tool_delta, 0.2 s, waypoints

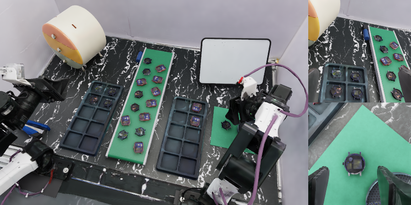R 313 778 475, -35 66 66, 90 4 44, 56. L -322 597 486, 29 -5 96, 91 -31 -28, 89. Camera 888, 0 83 55, 100 0 0

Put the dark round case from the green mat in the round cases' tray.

R483503520511481481499 L500500500
